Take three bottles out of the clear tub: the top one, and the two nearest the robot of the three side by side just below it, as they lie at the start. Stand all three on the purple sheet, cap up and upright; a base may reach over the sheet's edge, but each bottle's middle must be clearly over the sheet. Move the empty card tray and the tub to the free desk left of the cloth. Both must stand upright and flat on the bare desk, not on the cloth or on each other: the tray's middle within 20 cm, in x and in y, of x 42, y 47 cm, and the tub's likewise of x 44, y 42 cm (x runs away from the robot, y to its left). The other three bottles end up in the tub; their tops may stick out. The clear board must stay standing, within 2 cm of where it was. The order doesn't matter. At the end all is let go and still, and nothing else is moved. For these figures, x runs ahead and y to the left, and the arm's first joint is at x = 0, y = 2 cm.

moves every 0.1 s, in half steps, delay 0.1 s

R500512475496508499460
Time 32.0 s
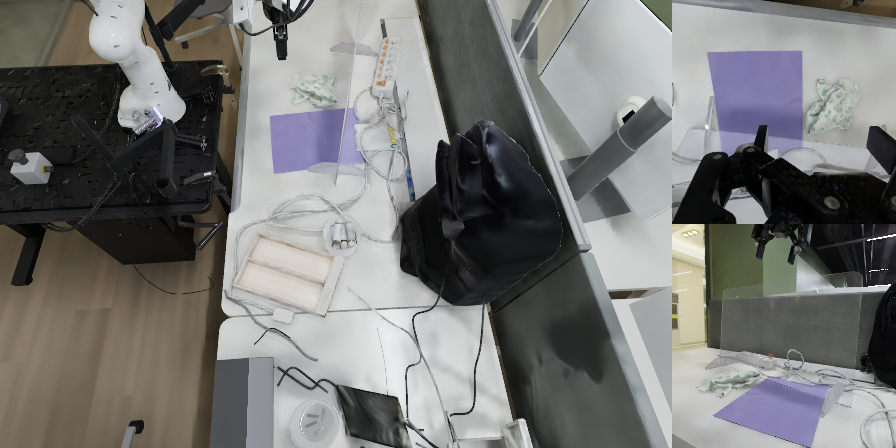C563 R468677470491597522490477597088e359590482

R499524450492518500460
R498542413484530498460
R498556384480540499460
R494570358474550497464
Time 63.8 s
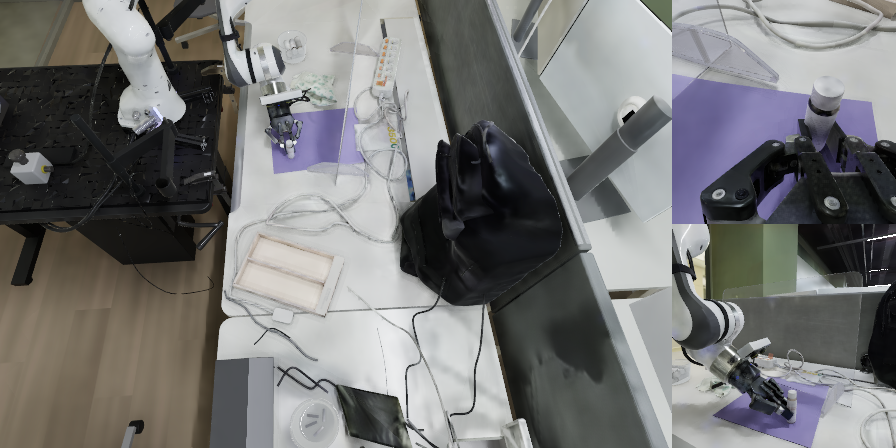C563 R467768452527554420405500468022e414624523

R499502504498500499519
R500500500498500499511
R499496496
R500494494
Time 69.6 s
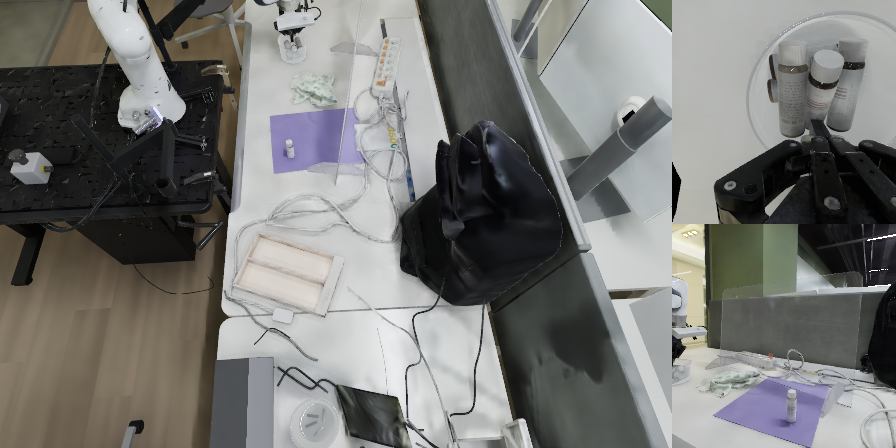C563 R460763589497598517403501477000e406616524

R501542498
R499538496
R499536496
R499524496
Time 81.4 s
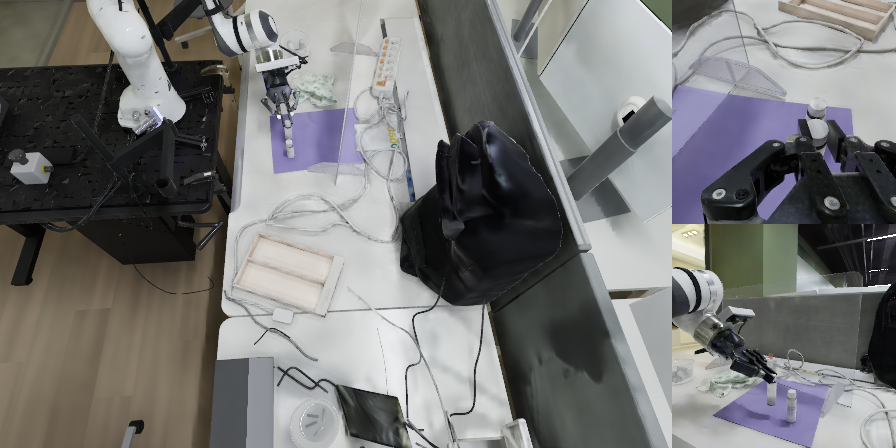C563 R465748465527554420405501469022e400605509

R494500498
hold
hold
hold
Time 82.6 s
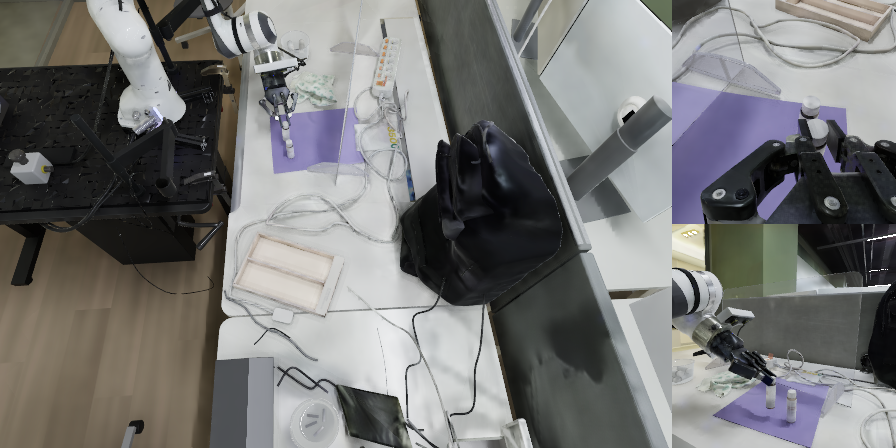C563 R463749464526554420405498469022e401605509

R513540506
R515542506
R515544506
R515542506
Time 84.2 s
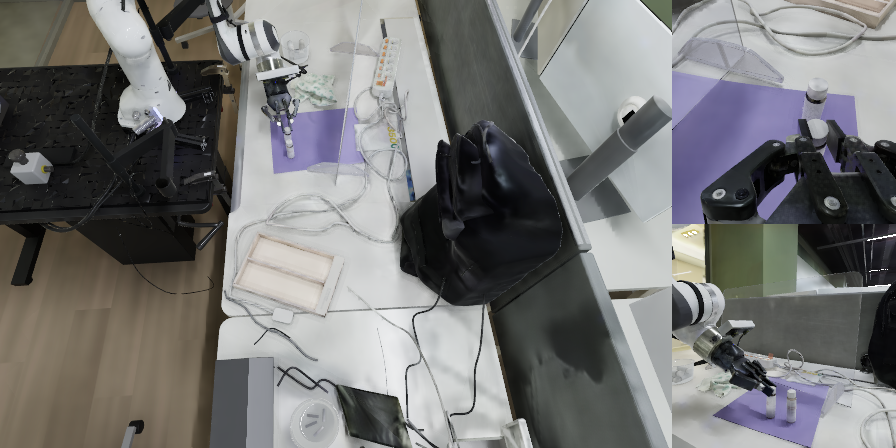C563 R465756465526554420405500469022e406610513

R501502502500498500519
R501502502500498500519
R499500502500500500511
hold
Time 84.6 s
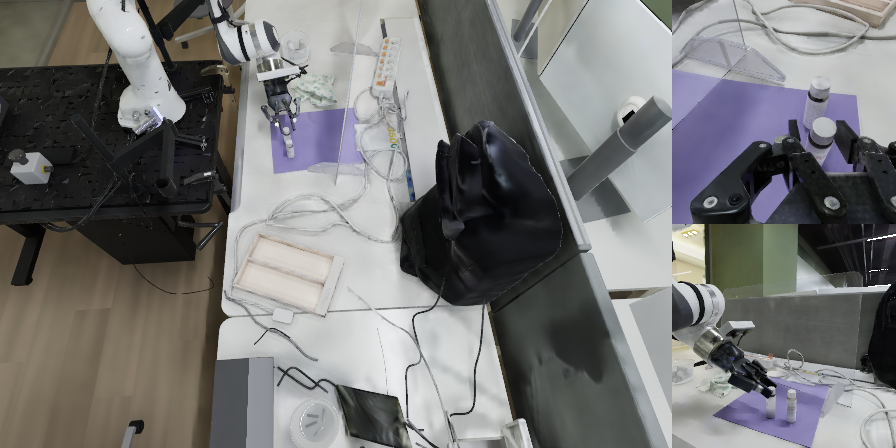C563 R465757465527554420405500468041e406611513

R498494501
R493482511
R491470518
R485450540502500501500
R477428554503502503500
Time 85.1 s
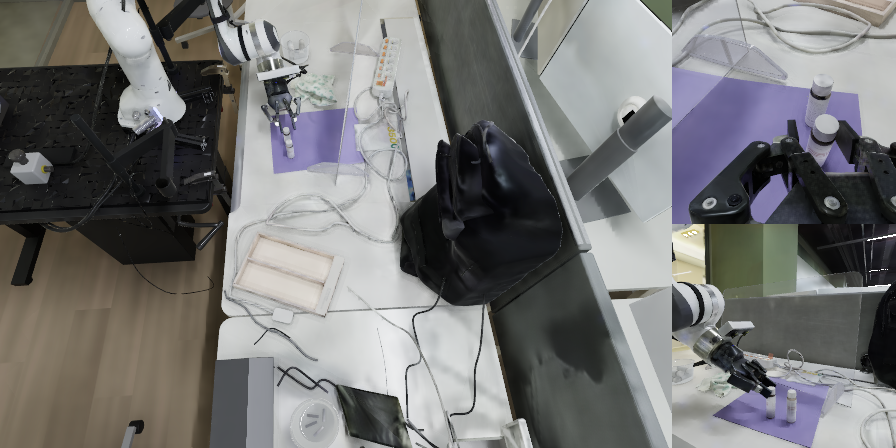C563 R466756467528554421405501467041e405610513

R471428596518504511500
R468434630533506517500
R467448657548508523500
R470462670559508528500
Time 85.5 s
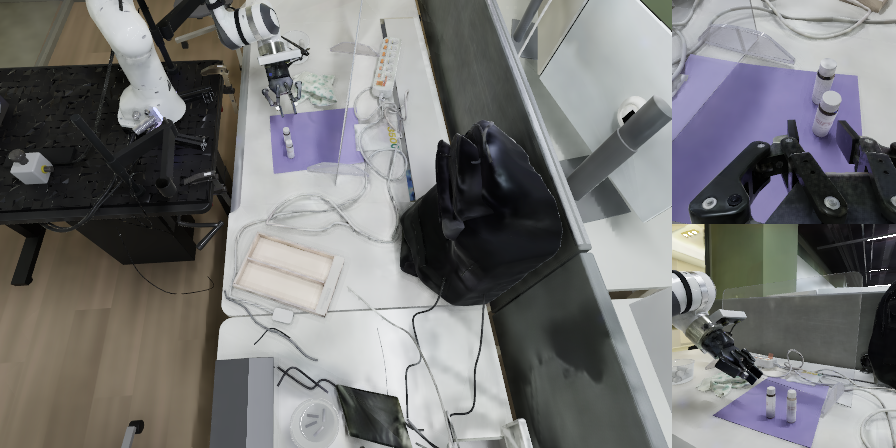C563 R465750484523565428404501470041e398604510

R473472673565508529500
R479478674567508530500
R485482674567506528500
R487486674567506528500
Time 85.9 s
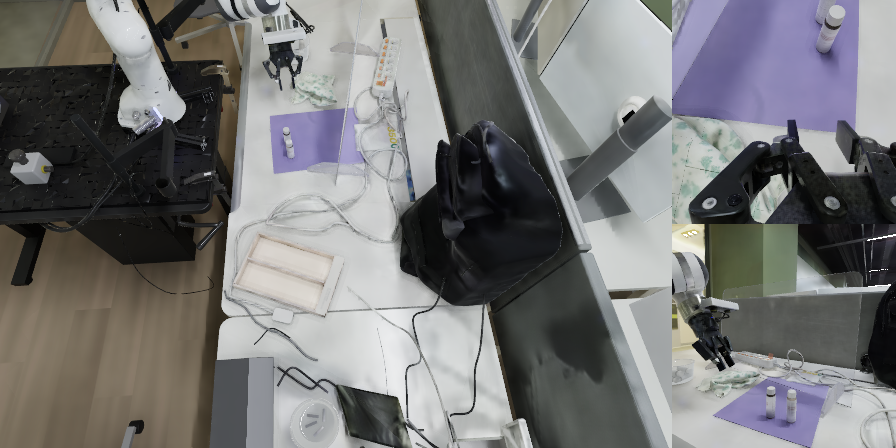C563 R463747512510588453403498476041e391599506

R488488677565506528500
R488490679565506528500
R490494679564504525500
R492502680564504525500
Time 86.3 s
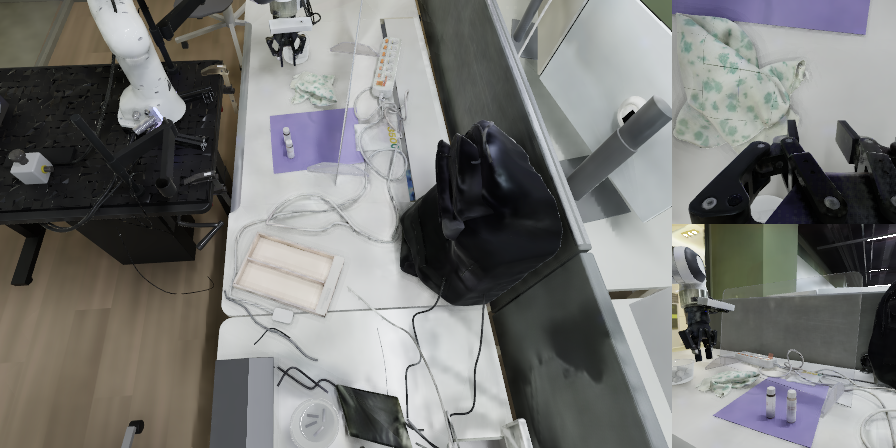C563 R462745539496599485402493479041e391599506

R491516674558502524500
R490526669552502522500
R490536663544502520500
R489542660541502517500
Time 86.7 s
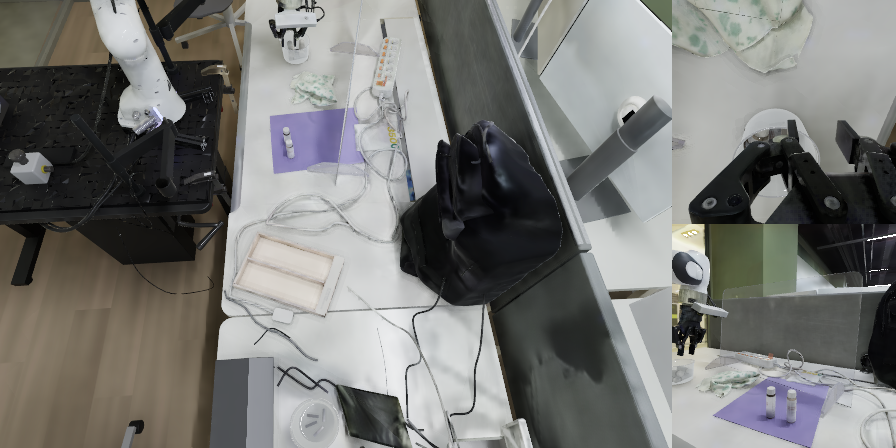C563 R460745563486598512403489480041e395602509

R488540638533500515500
R491536613528500512500
R493526573518498509500
R495516542513498506500
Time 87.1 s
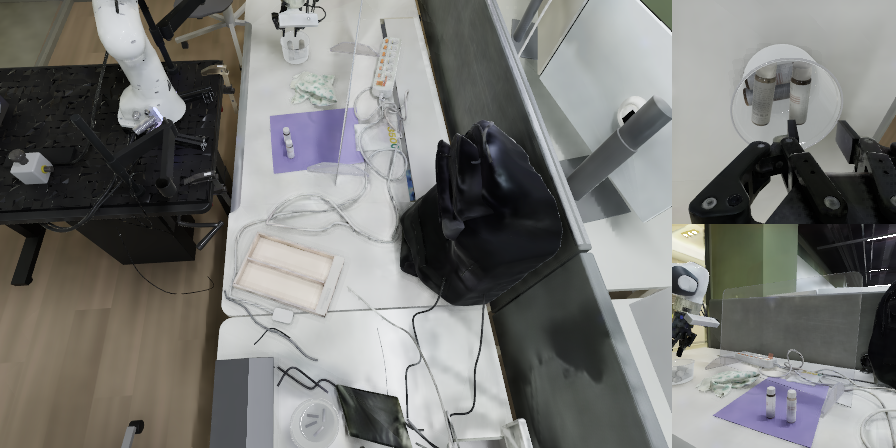C563 R459750580481595525403486480041e402607512

R494510523508498502500
R492504514506498502500
R490502514506498502500
R488502513505496503500
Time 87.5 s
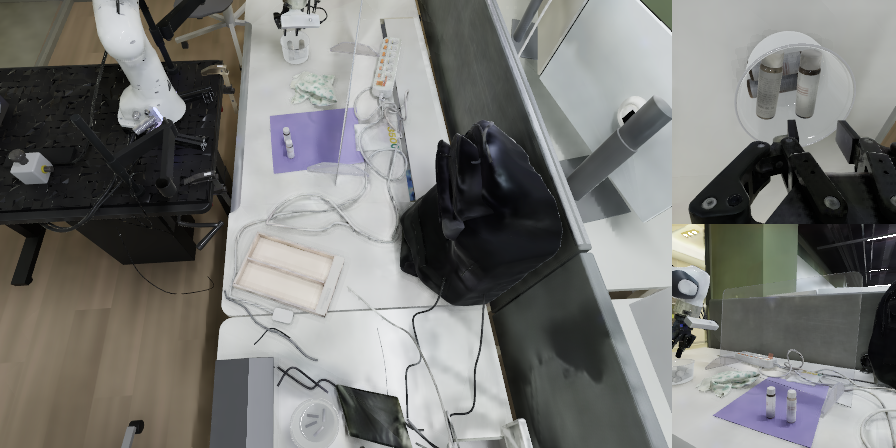C563 R460751582481594527403486480041e404609513

R489504511
R492504506
R495504503
hold
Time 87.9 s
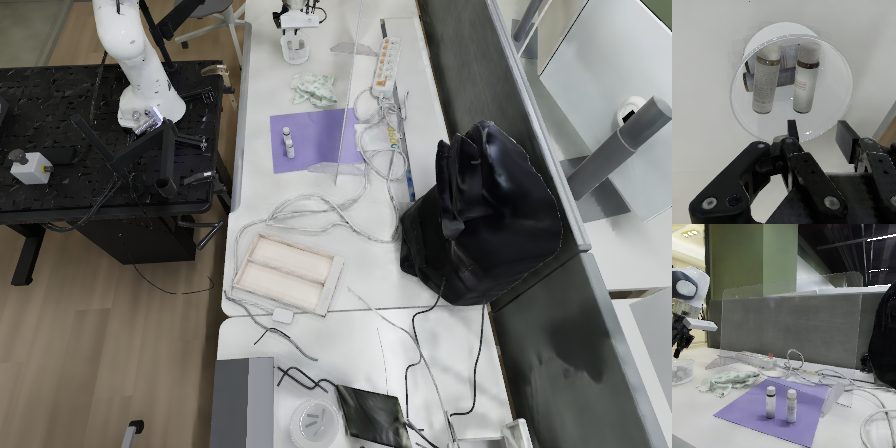C563 R459751583480594528403486478041e404609513

hold
hold
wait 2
R502520494502502501492
R504540491502504501492
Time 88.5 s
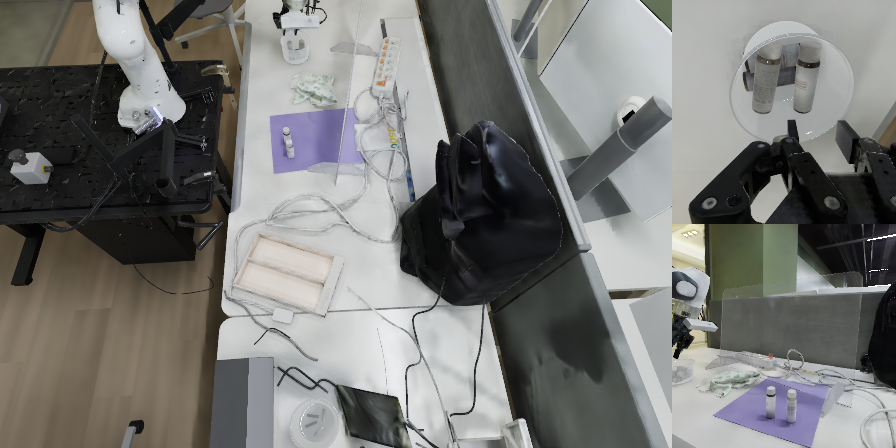C563 R459751583480594529403486478039e405610513

R507542489502504501494
R511548490
R512546493
R512542495
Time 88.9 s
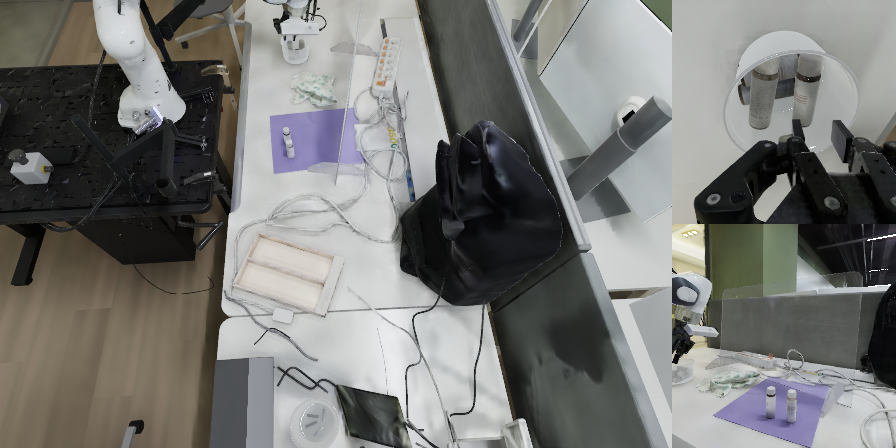C563 R459757581478593529404484479033e408612514

R511534497503504497500
R509528498
R508524500
R508522500
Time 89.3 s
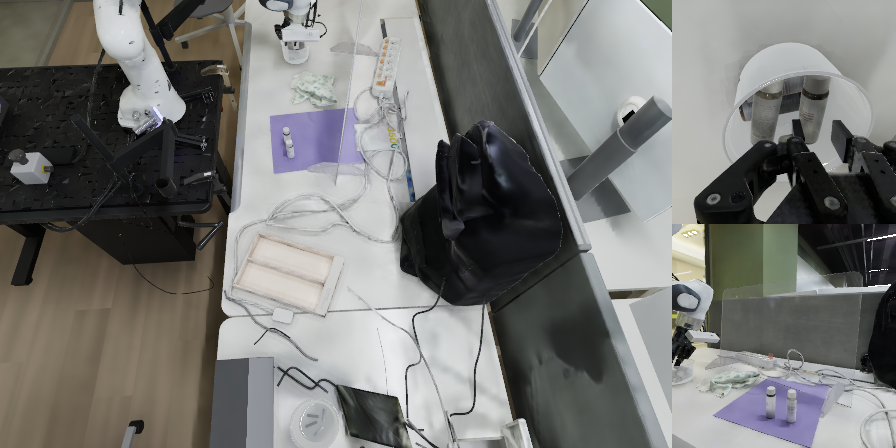C563 R459762581478593530403484480033e411615514

R506522502
R506522502
R506518502
R506514502
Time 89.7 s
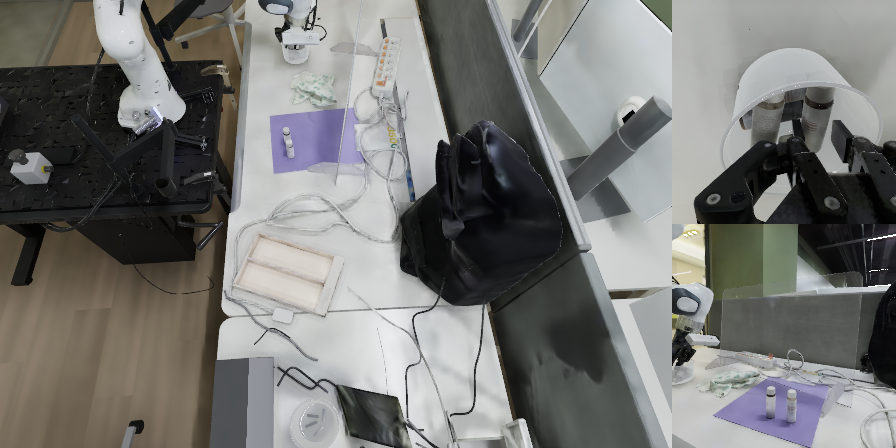C563 R459765581478593530403484480033e412617515

R506508502
R506504500
R506502500
R506502500
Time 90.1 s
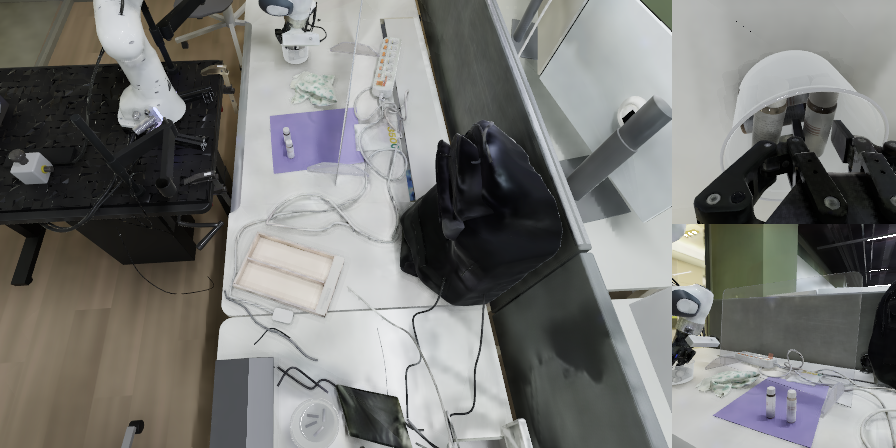C563 R459765581479593530403484480033e413617515

R504502499
hold
hold
hold
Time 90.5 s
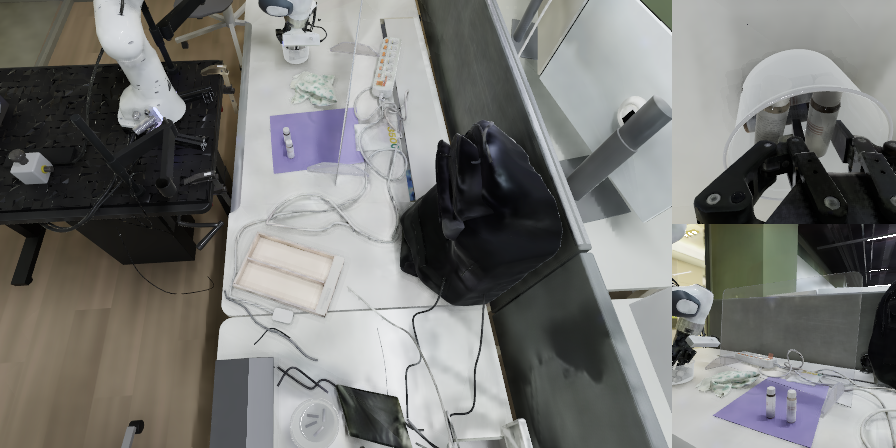C563 R460766581480593531403485480033e413618514

R497500497
R497500497
R497500497
R497500497
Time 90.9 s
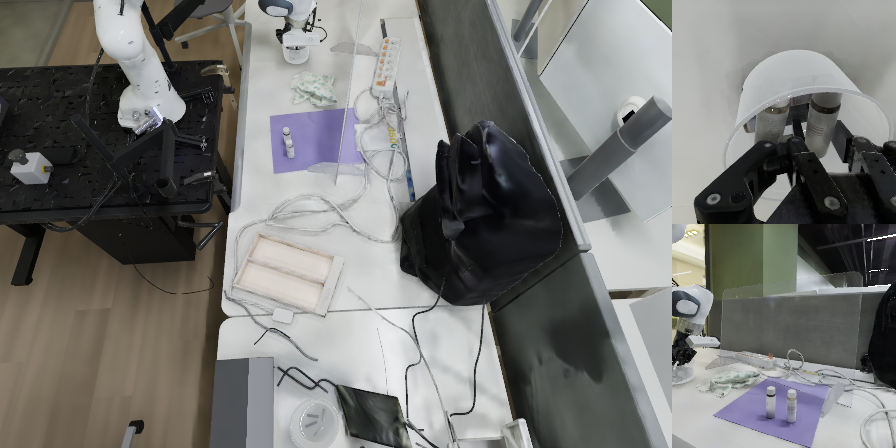C563 R460766581480593531403486480033e413618514

R497500497
R497498497
R497498497
R497498497
R497498497
R497498497
R497498497
R497498497
R497498497
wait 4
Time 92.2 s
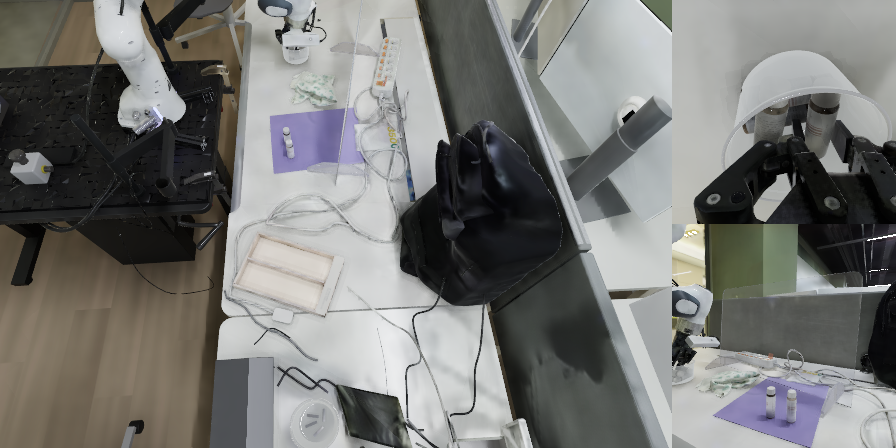C563 R459766581480593531403486480033e413617514

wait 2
R502500501500500500467
R502500501500500500467
R502500501500500500470
R502500501500500500478
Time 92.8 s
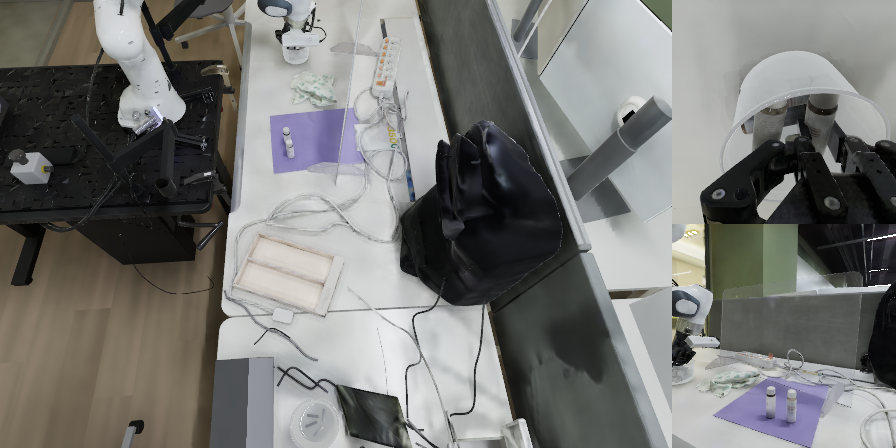C563 R459766581480593531403486480022e413617514

R501500502500500500478
R501500502500500500478
R501500502
R502500501
R501500502
R501500502
R503490503
R505480503
R507458504
R507438504
R501408502
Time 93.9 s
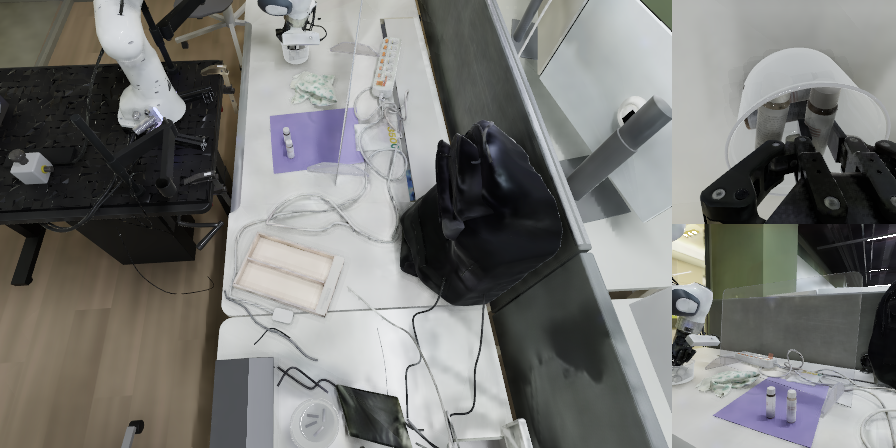C563 R460763581481593531403487480022e411615514

R499384498
R494372467488500499490
R490370435478498496490
R486394380459496489490
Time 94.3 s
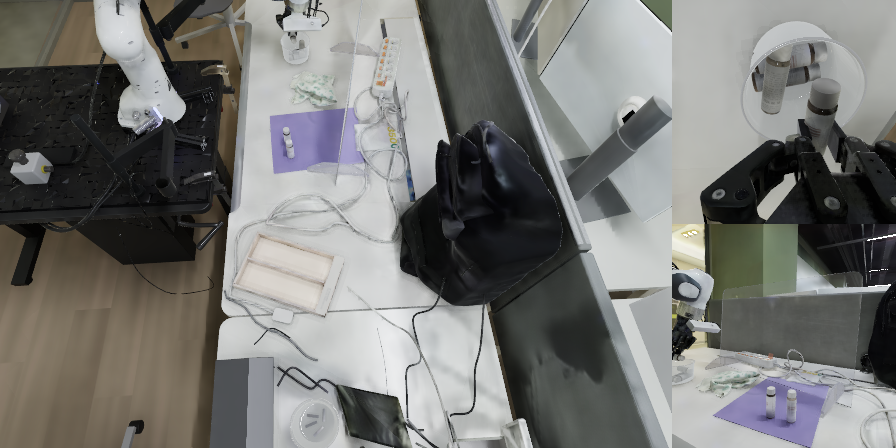C563 R462747581481594530403487479022e403608511

R484420343444496483490
R482456324433494478490
R481482321428494477490
R483504328426494474490
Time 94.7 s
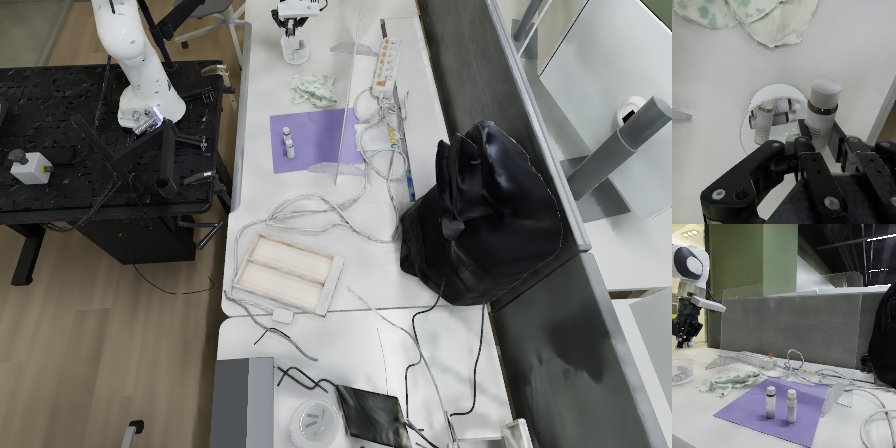C563 R462738558490599501403490478022e392600507

R488516335425494472490
R492522341427494472490
R496522342427494470490
R502520343427494470490
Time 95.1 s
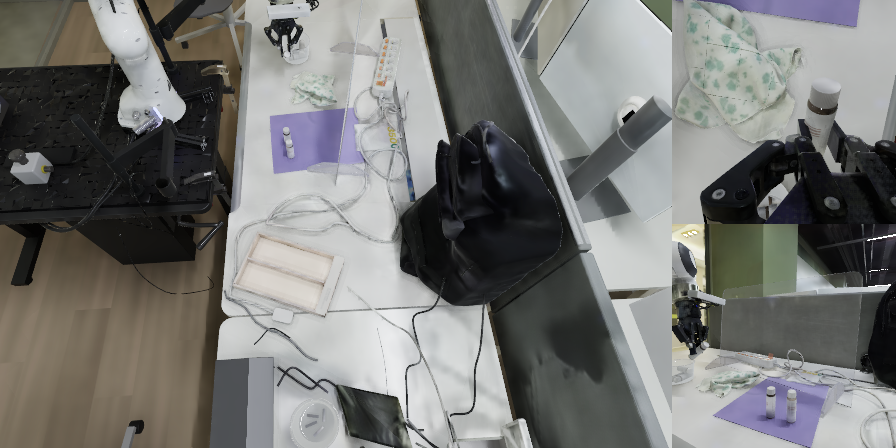C563 R459742533503593463403493476022e389598507

R505522346425492470490
R509524349426492468490
R513528350426490468490
R518534352428490468490
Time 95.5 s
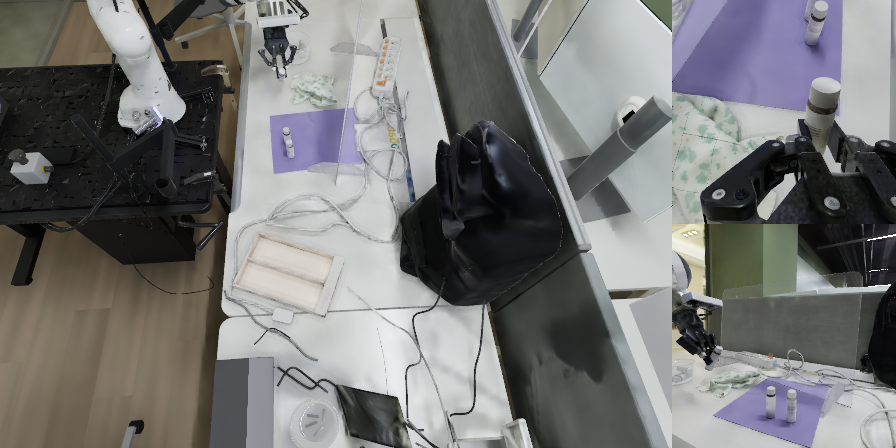C563 R457745509516572432404496473022e392601511

R523538351430490469490
R530554363443490473490
R537568375455490476490
R541568407472492482490
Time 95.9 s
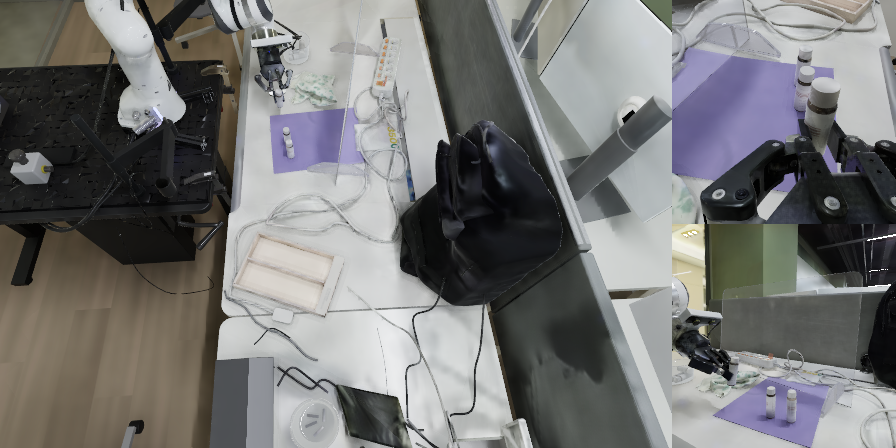C563 R457752487525547415405497470022e401610519

R546558434481494485490
R547536469489496489490
R544520491495496488490
R541508502499496489490
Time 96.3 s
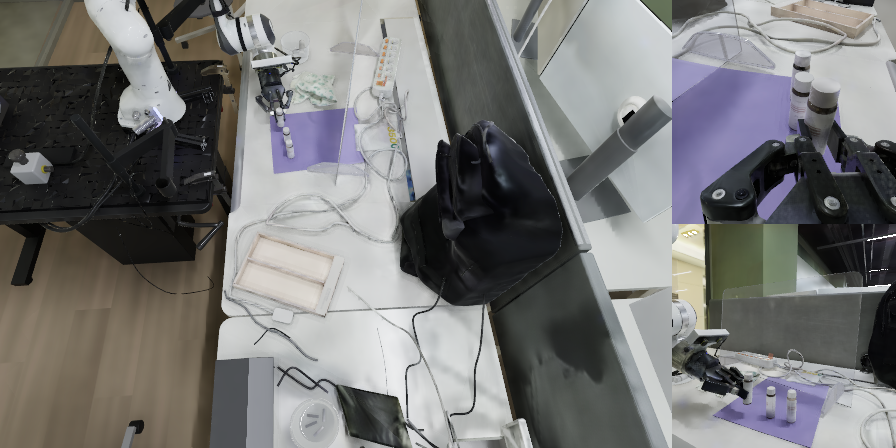C563 R458759479526540412405496470022e408618523

R536500503499494489490
R532498502498494491490
R529498499498496491490
R523500500498496493490
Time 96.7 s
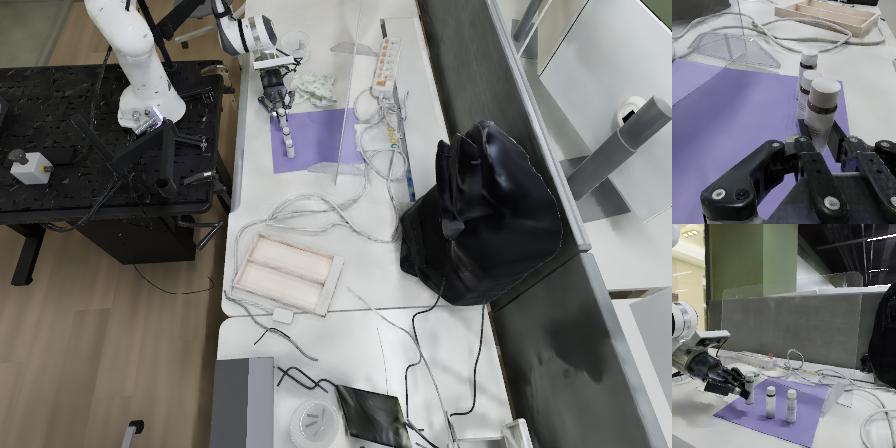C563 R460759479528540412405498469022e409619524

R516502500
R508502500
hold
hold
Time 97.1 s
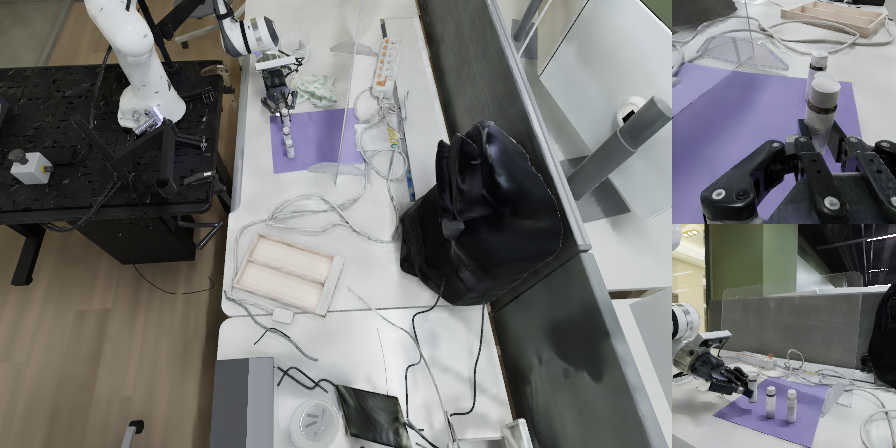C563 R462760479529539413405500468022e409620525

R500496500
R500496500
hold
hold
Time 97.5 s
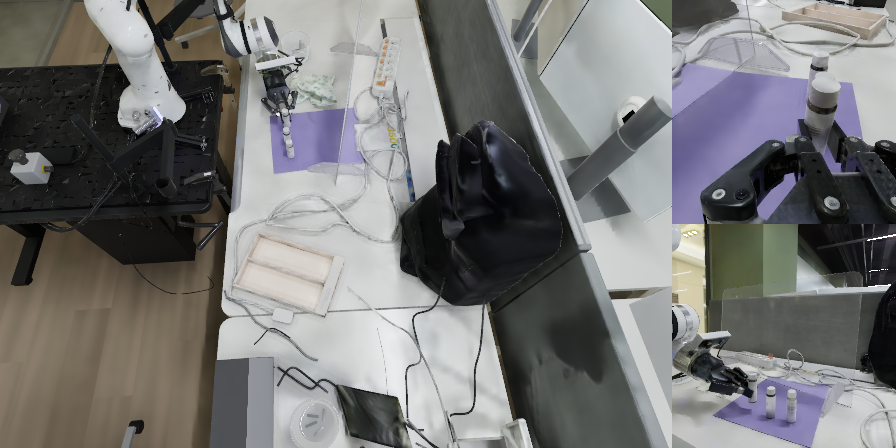C563 R463760479530538412405500468022e410621525

hold
R498510499
R499522498
R499530498
R499534498
R500530500
R499530502
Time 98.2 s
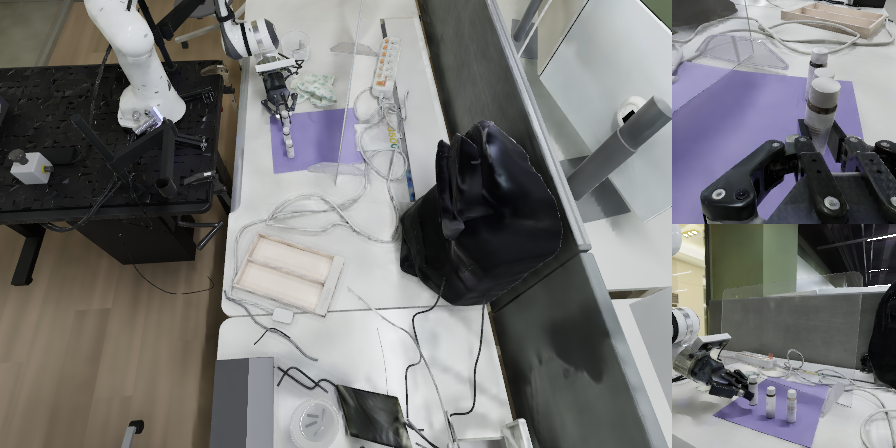C563 R462762478530537412405500468022e411623526

R501530504
R501530504
R501532504
R498530506
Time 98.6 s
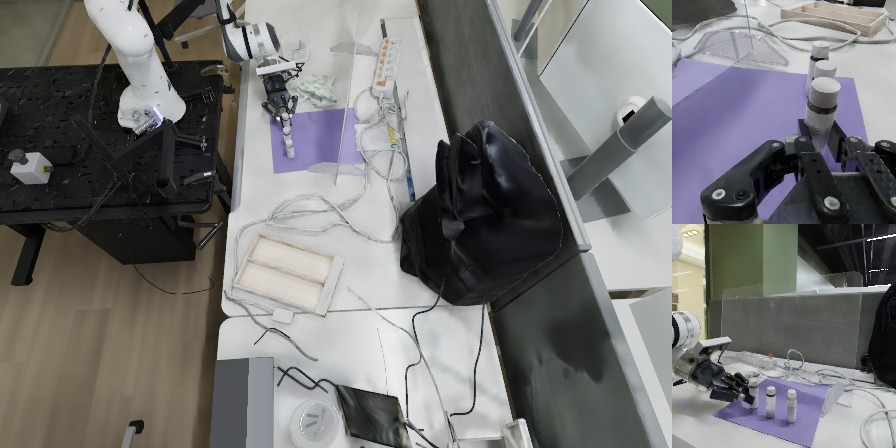C563 R463764478530536412405500468022e412625527

R498526506
R498522506
R498518508
R498516508
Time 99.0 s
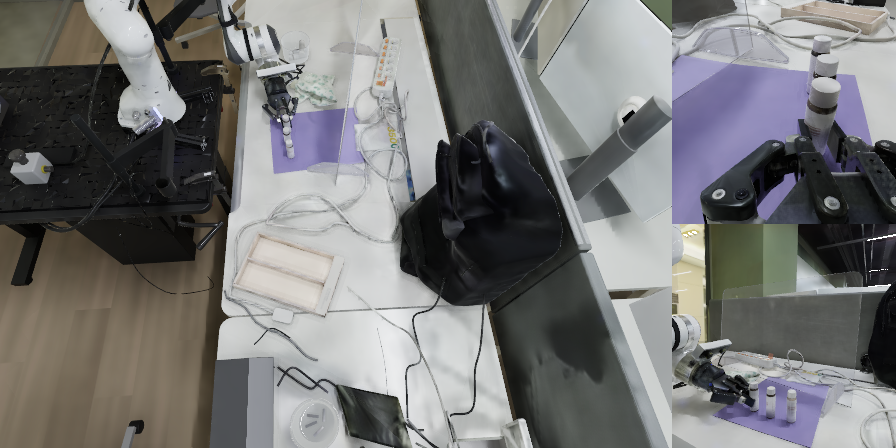C563 R463766478530536412405500468022e413626528

R497512505
R497510503
R497508503
R497508503
R497508503
R498508501
R498508501
R498506501
R498506501502502501519
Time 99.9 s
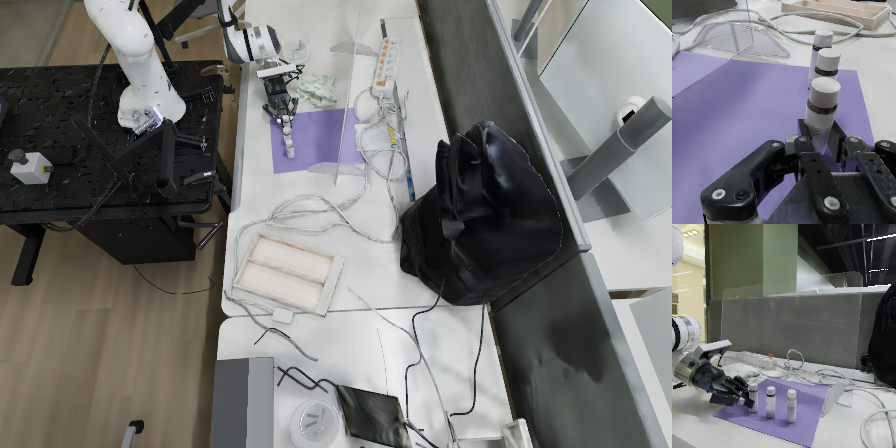C563 R463767478530537412405500468022e413627528

R497506503502502501519
R497506503502502501519
R499498498498502499511
R502492494
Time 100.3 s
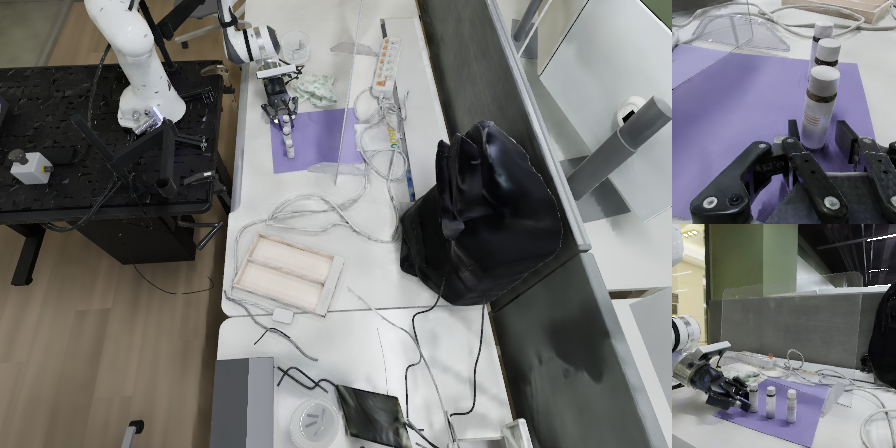C563 R462769479530539413405500468041e413627528

R502490494
R498478506
R493468517
R486444536
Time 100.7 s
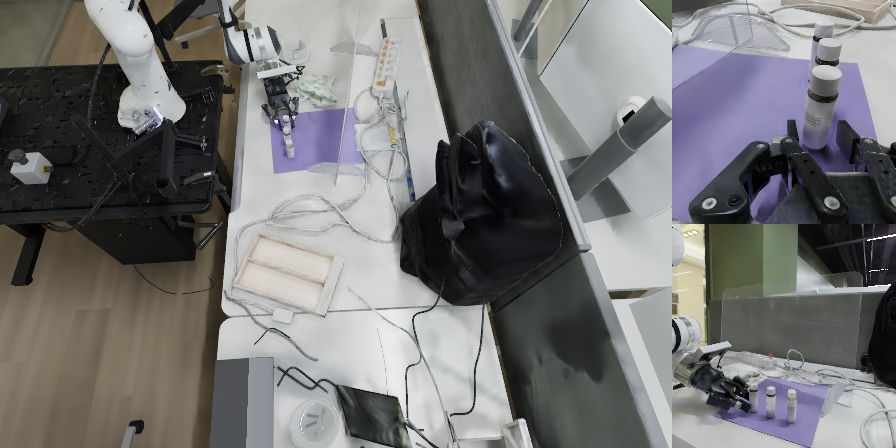C563 R463768479530539413405501468041e413626528

R478422550498504499500
R481380540505514495500
R484346523511524490500
R486326482521538485500
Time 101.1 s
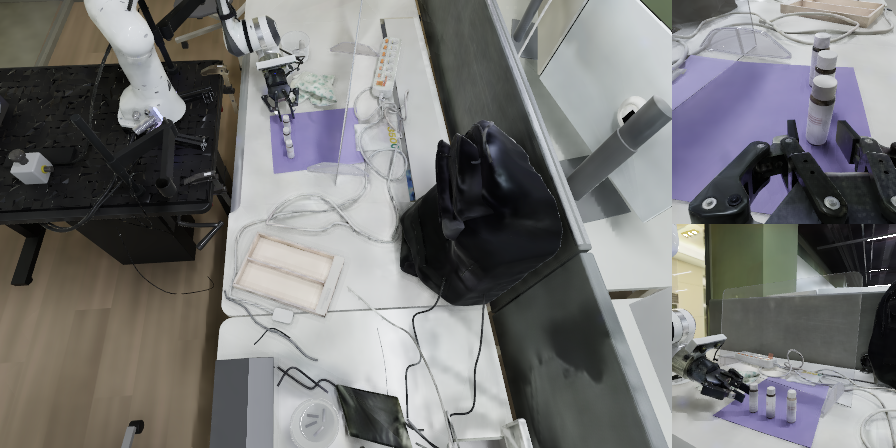C563 R463759486527539412404506473041e408620524

R485320448528548480500
R480352397533558476500
R472386362538564475500
R464428339540566473500
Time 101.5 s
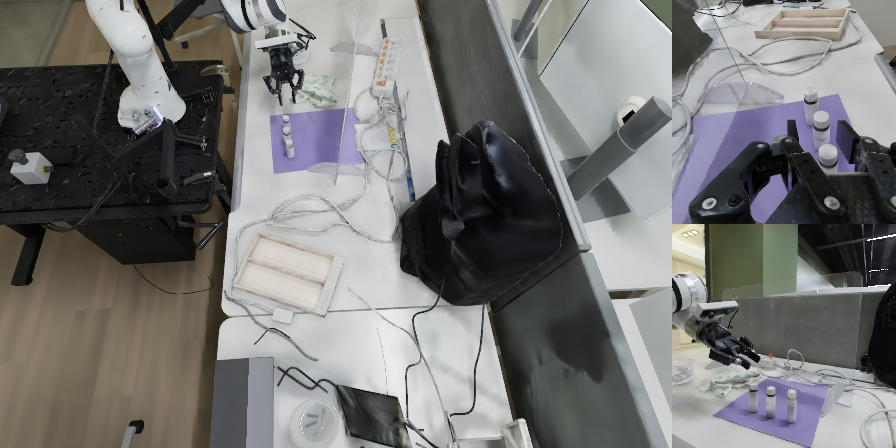C563 R466736475510547412402522501041e399605511

R461460335545564471500
R462478337546564469500
R465482342544564466500
R469484349543566464500
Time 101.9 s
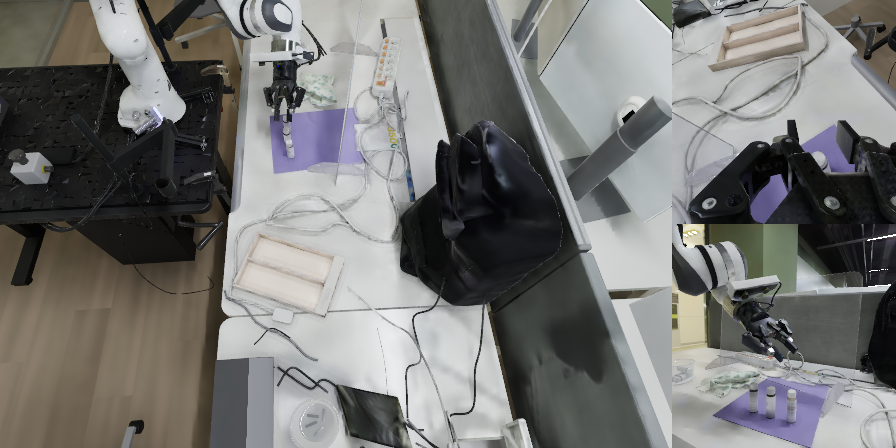C563 R463730446490563423414533538041e393598495

R475482353543566464500
R485486351543564464500
R497488346543562464500
R505496340541560463500
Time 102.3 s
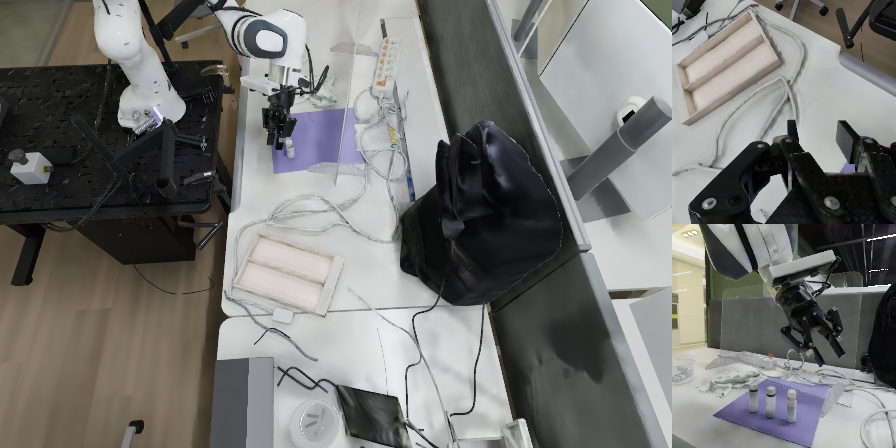C563 R459728421480580443441536572041e390597484

R511506333538560465500
R519524327534558466500
R526540323531554469500
R531554320529552470500
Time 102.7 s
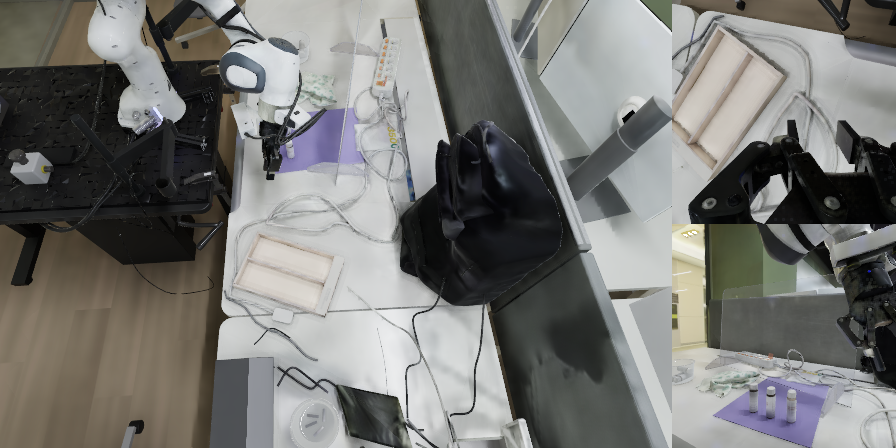C563 R458728395481593468476528593041e394600474

R537564321528550472500
R541570321530548473500
R543572321530548473500
R541564345529540477500
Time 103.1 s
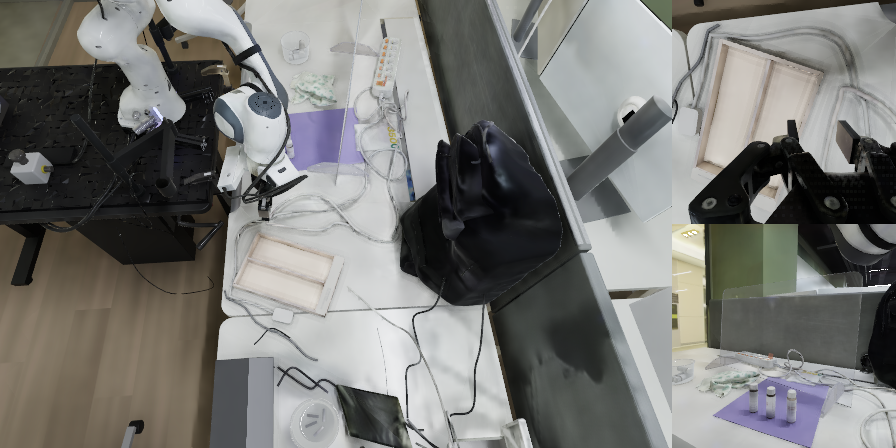C563 R458736367490598485509516598041e404611460

R543556367526534480500
R546544405521524483500
R547532432518516486500
R545520464513506491500
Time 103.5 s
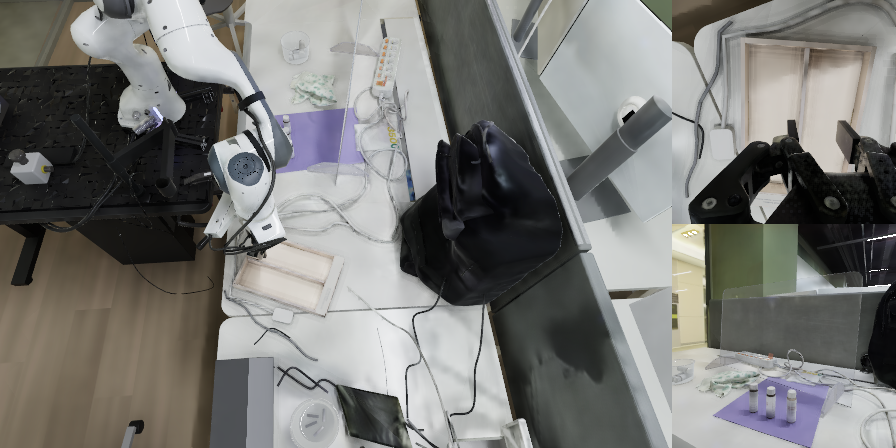C563 R459742348497600496528504596041e408624445

R540512488508500494500
R534506503505498495500
R530504512505496497500
R525502515505496497500
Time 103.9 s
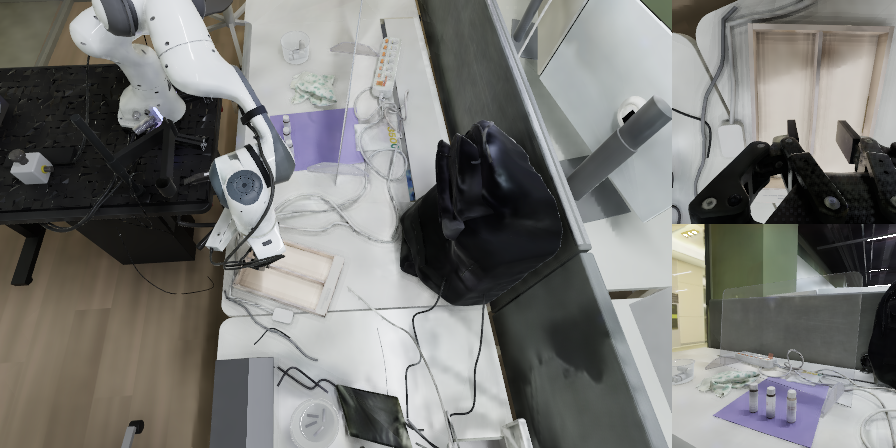C563 R462744344498600498530502595041e409628441

R521502516505496497500
R515502512
R508502508
R503502505
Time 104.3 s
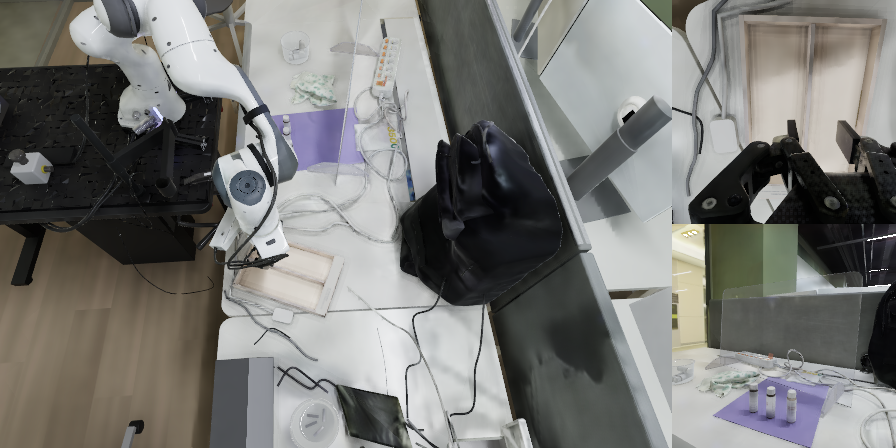C563 R464744346500600500529500596041e409629441

hold
hold
hold
hold
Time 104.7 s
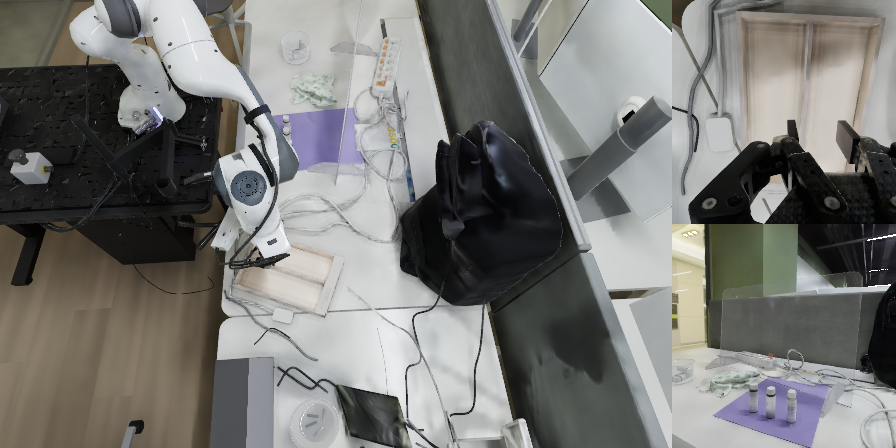C563 R464744346500600500528500596041e410630441

R505520497
R514540495
R525566492
R534584488
R535578486
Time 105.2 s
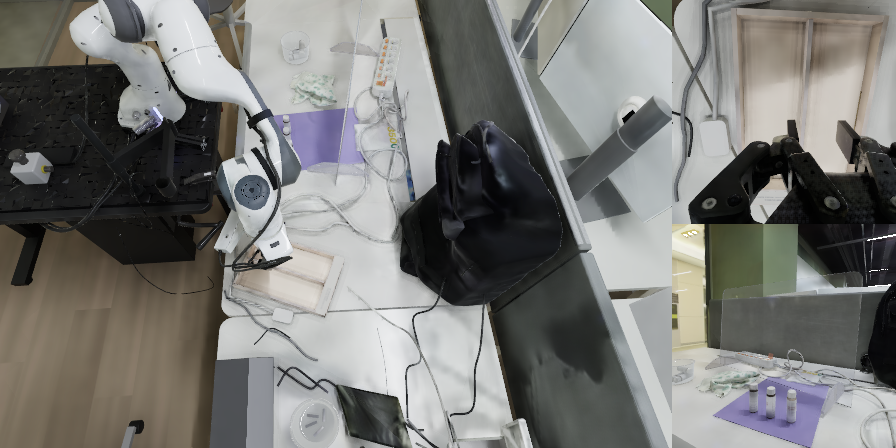C563 R466750347499600502528499596041e411634439

R532576482
R528568480497504497500
R524560481495504497500
R520550480495506497500
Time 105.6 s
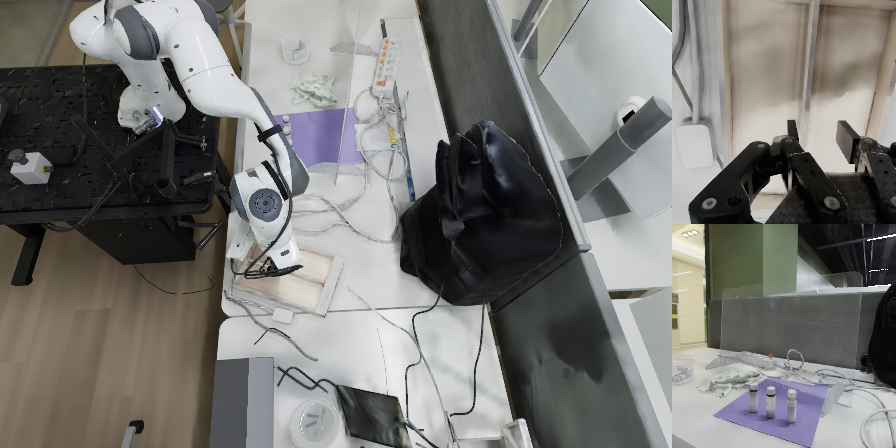C563 R469761347498600502526499596041e414641437

R517542484495506497500
R514534485497506495500
R512528487497506495500
R510524486497506495500
